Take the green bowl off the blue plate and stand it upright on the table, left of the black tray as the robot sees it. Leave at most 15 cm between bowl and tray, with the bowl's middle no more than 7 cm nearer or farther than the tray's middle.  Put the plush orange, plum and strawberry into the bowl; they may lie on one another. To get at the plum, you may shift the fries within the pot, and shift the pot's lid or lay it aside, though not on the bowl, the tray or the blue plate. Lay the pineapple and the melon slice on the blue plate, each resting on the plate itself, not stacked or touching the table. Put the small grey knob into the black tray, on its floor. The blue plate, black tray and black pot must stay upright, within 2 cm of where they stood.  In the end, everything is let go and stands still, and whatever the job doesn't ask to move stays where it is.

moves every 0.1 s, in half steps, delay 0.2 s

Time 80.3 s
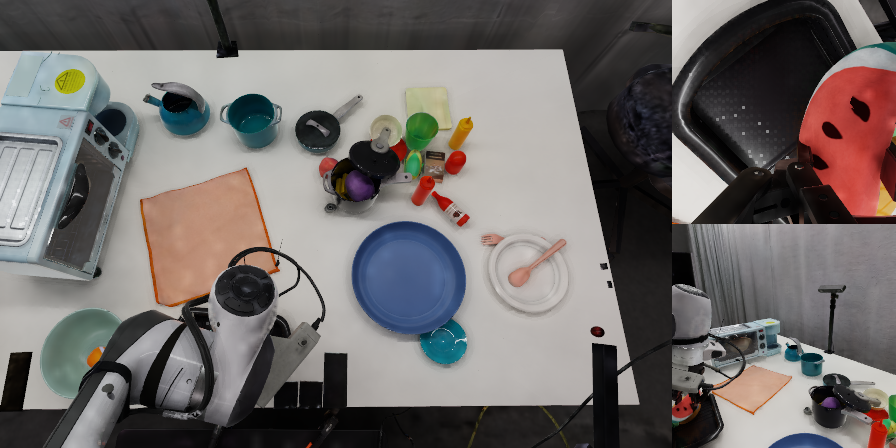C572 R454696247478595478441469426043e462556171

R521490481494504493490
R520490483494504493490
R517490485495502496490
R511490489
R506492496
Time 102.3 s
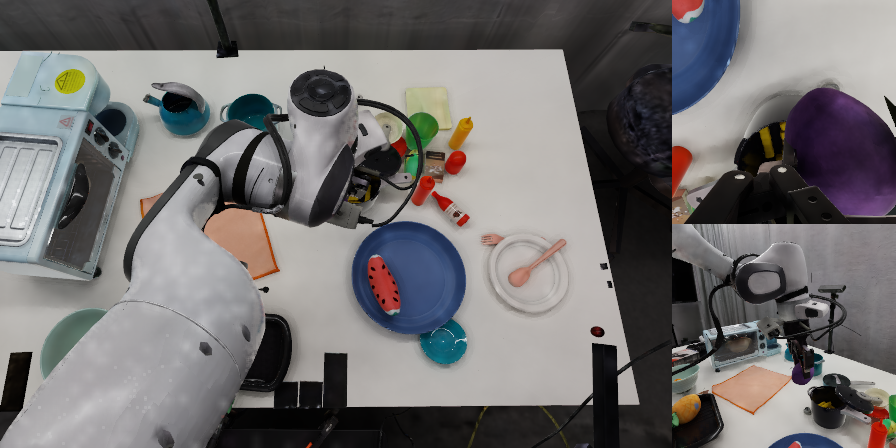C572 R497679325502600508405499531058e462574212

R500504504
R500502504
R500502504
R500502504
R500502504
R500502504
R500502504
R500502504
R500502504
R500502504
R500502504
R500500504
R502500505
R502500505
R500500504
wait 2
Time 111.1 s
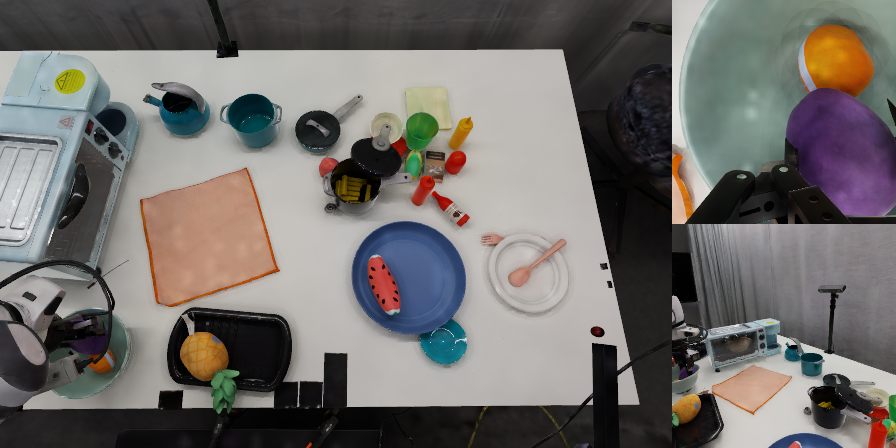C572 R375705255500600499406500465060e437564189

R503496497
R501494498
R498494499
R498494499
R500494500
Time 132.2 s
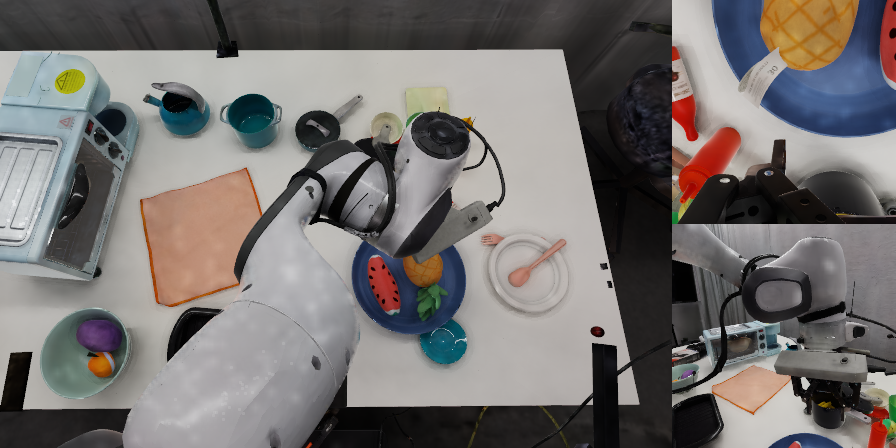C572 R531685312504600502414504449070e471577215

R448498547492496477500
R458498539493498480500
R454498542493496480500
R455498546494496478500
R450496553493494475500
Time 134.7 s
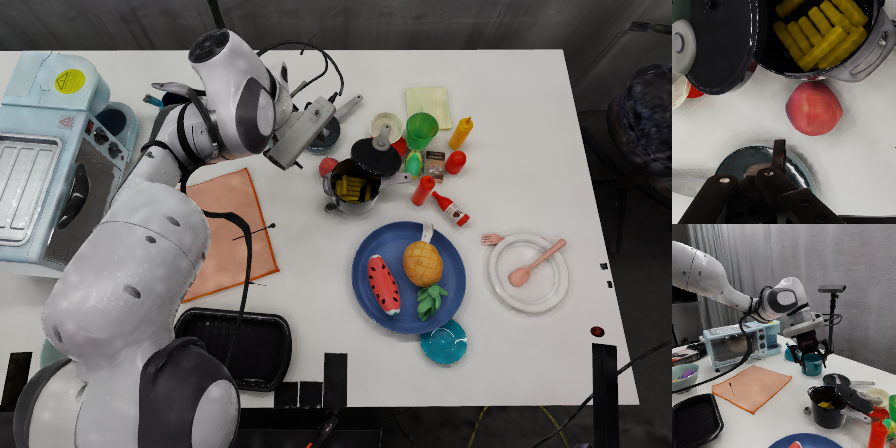C572 R486693353536593501433527430070e450604235

R507504509499508493500
R508506508500508494500
R507502505500506494500
R506498502500506496500
R504494502500506496500
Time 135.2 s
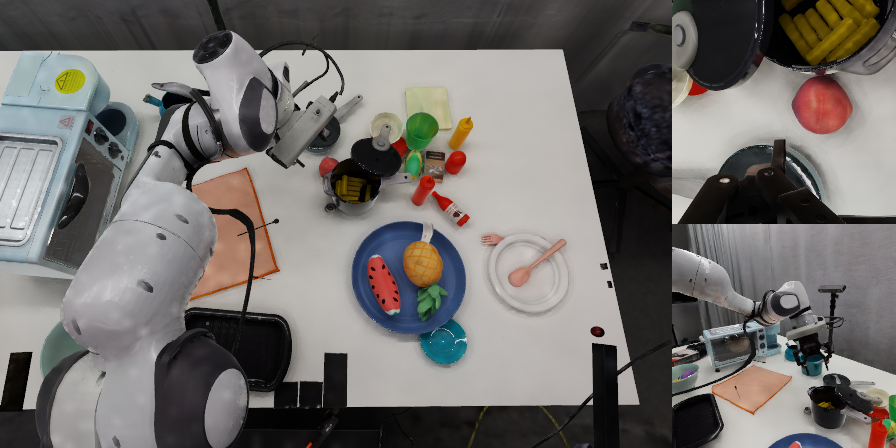C572 R487695355537593501433527430070e451608237

R504490500500506496500
R504490500500506496500
R503490497500506496500
R503492497500506496500
R503494497500504496500
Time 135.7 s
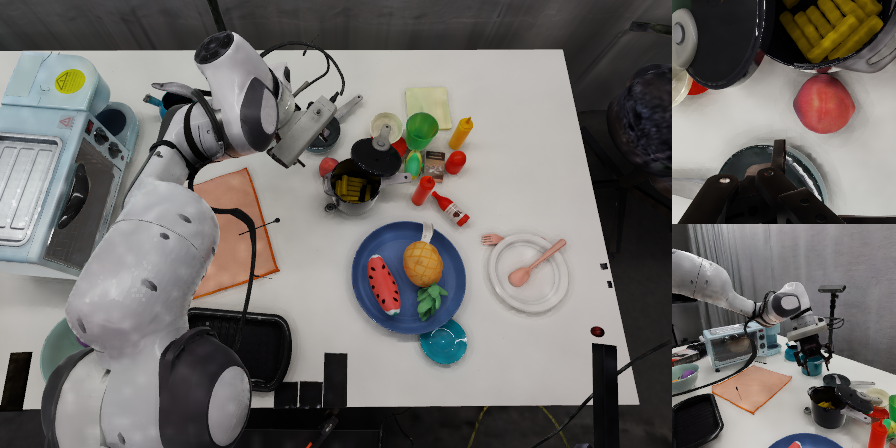C572 R487696356537593501433527431070e452610238

R503496497
hold
hold
hold
hold
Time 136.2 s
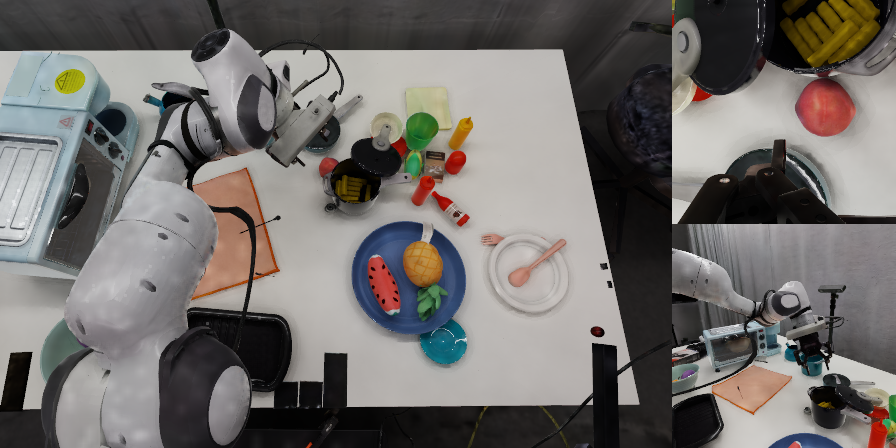C572 R487695355538592500432528432070e452610238

hold
R506510502
R511522505
R518538508
R526550511
R525552513
R523550516
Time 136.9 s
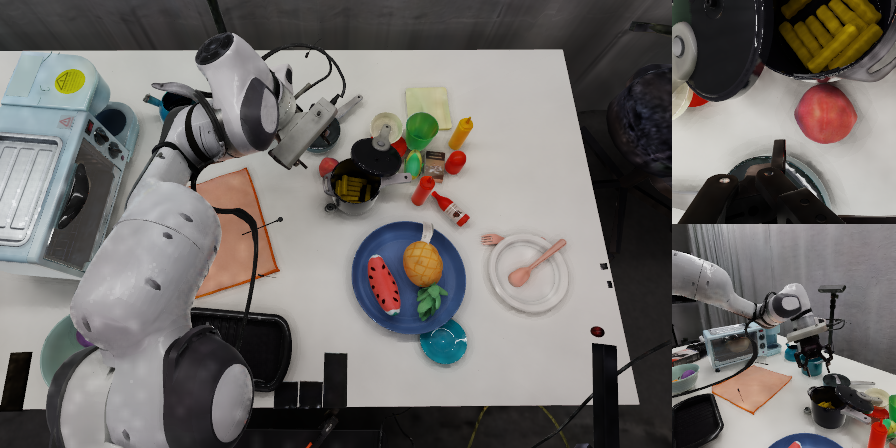C572 R489698355539592499432528432070e452611238

R521546517
R516544518
R515542517
R515542515
R514542512
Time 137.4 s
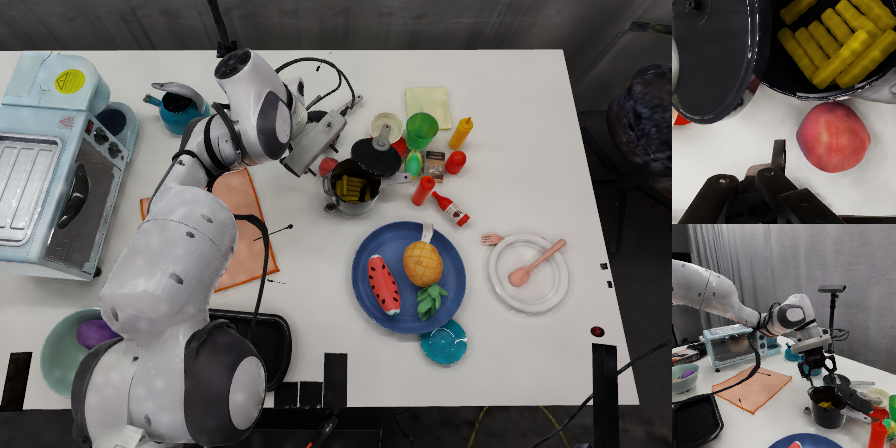C572 R493707355539592497431527433070e454617240

R515540511
R511534509
R508526508
R503516508
R501508509
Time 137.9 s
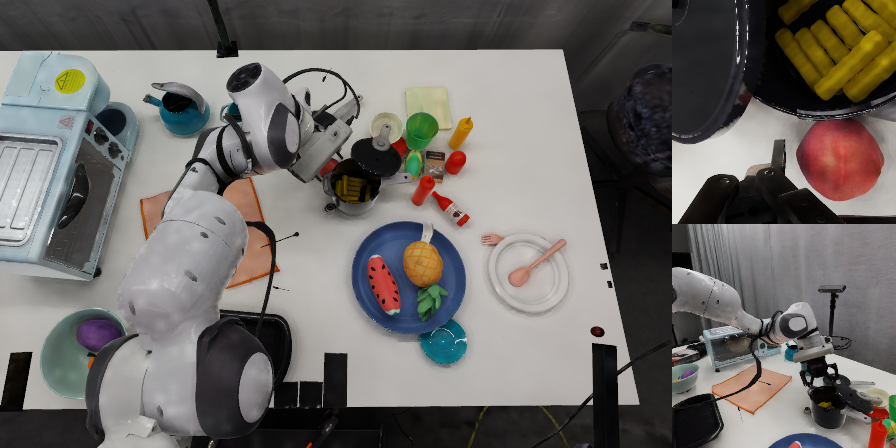C572 R496714354539592498432528432070e456620241

R499504508
R499502508
R499502508504498502460
R499502508504498502460
R500502506504498502460
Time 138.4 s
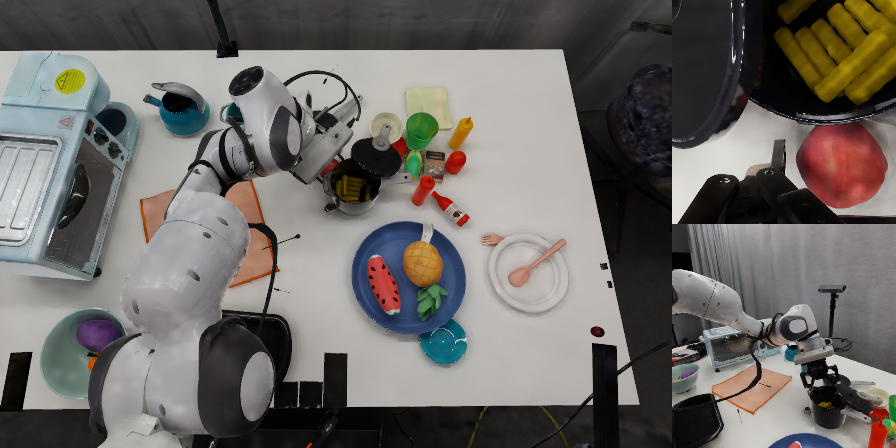C572 R496715355539592498432528432069e456621241

R500502504502500501460
R500504500502500501460
R499504497499500502460
R499502497499500502460
R499500497499500502460
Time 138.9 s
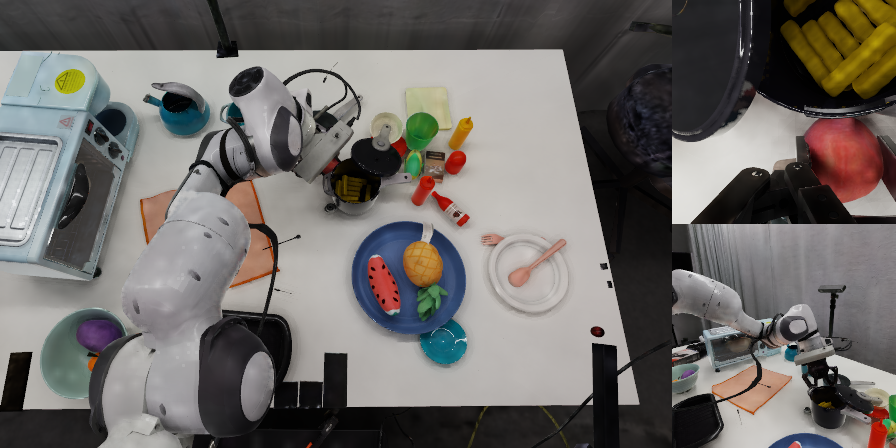C572 R496715356539592500432529432044e456621241

hold
hold
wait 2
R494490498
R490480498
R478454500
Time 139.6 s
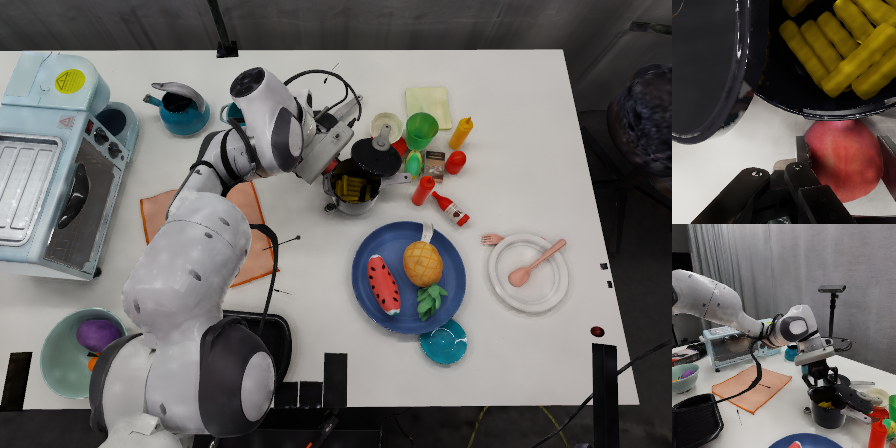C572 R497716356539592500432529433044e456621241

R468430499
R457410495
R452400486
R448390474
R447384465494502498490
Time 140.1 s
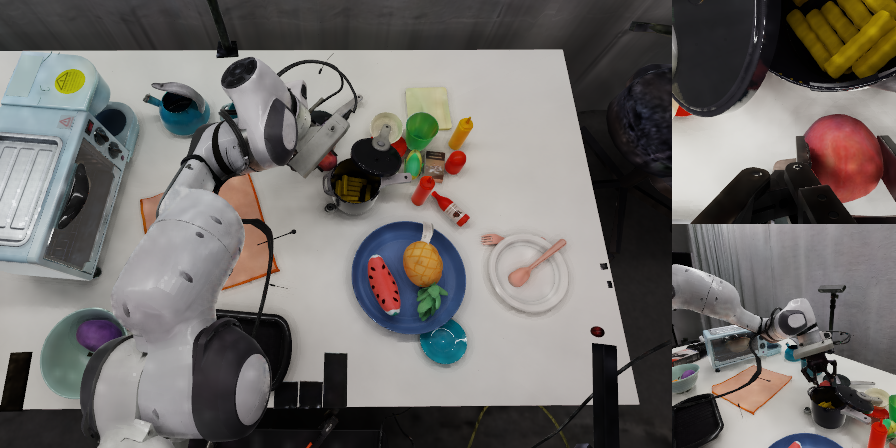C572 R493708358538592502432530433044e455617240

R458400461493502497490
R469418459493502495490
R487448464493502495490
R502470468494502493490
R509484473495502491490
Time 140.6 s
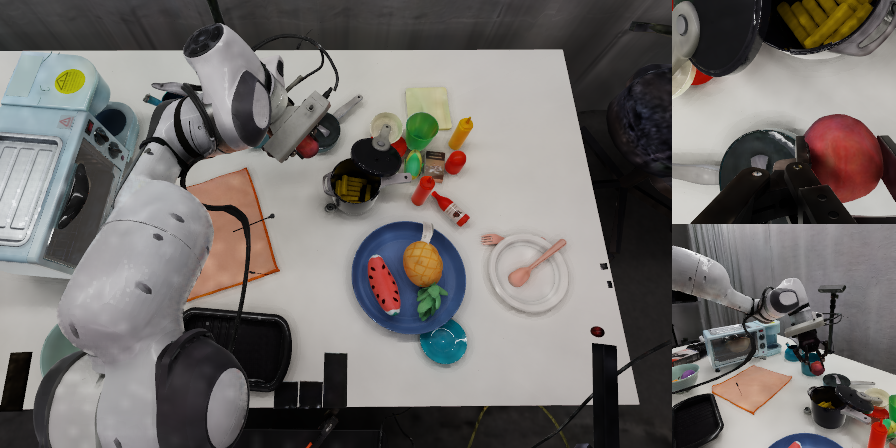C572 R483692356536593502432528432044e451608237

R512490477495502491490
R510488480495502491490
R509484484497502492490
R505484487497502492490
R503486488498502495490
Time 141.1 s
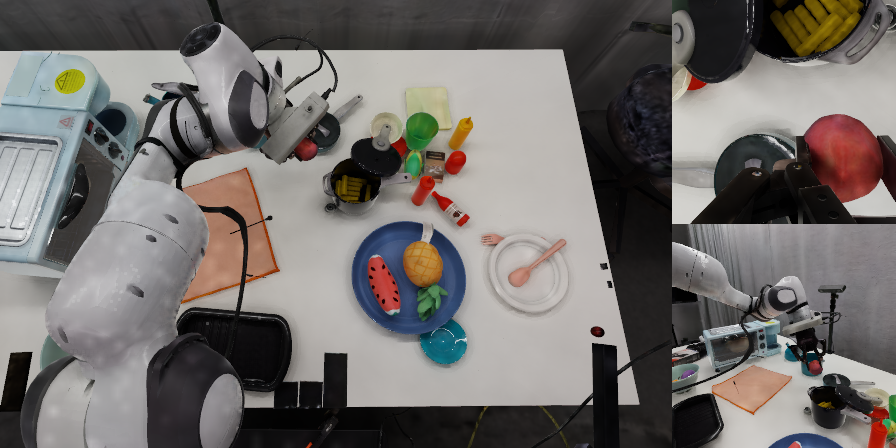C572 R483691354536593501432527432044e451605236

R501492492
R502498496
hold
R502504501
R501502503
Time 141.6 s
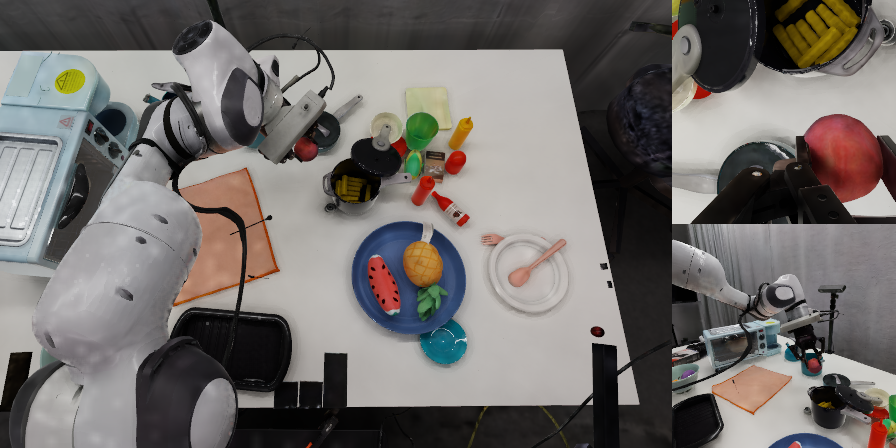C572 R484689353539592500432528432044e450604235

R500502504
R500500504
R500500504
R500500504
R500500504
R500500504
R500500504
R500500504
R500500504
R500500504
R500502504
R500502504
R501502503
R501504503
R499504502
R499504502
R499504502
R499504502
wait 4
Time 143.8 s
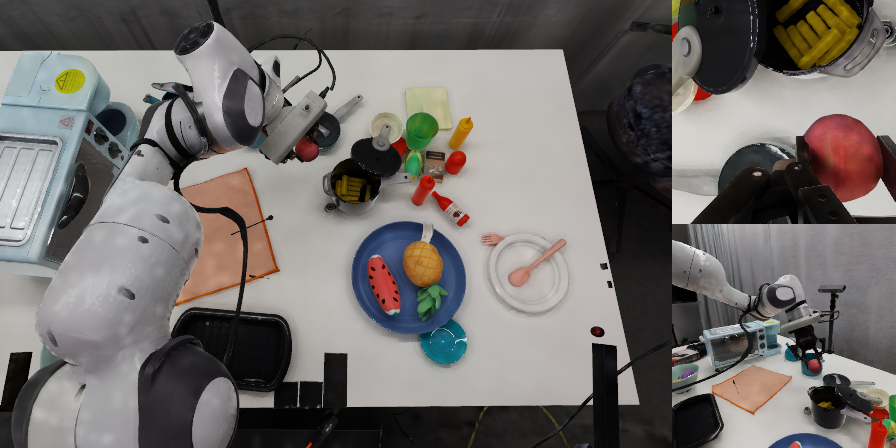C572 R484689353539592500432529432044e450604235

hold
R490496492499498502490
R483494484499494502490
R461490464498486506490
R443484444495478507490
R445480440495478507490
R436476425494476508490
R433476416494474510490
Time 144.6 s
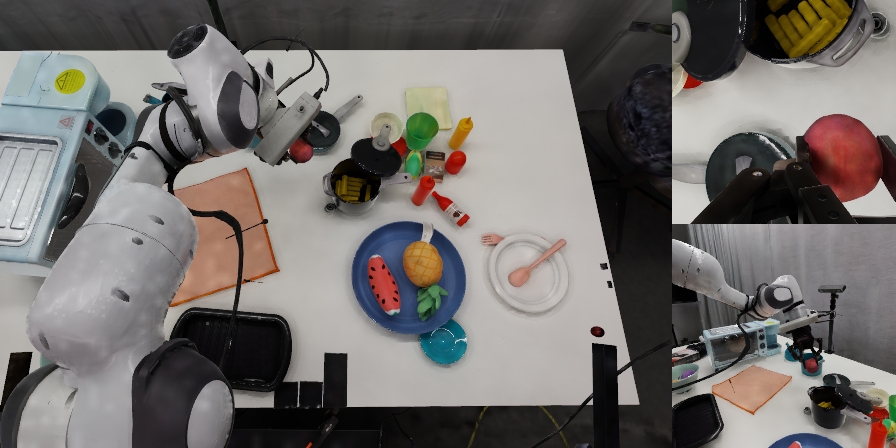C572 R480689351538593501435527429044e449601233

R429480405494472510490
R444484416496476509490
R443486413496476509490
R441488408495474511490
R434490403494472510490
